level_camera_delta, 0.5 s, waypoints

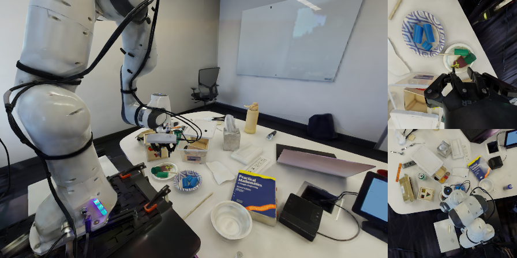R -171 504 710, -4 100 6, -100 -4 -1, 42. Camera 631, -1 44 90, 100 2 0

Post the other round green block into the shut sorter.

R522523469503374505500
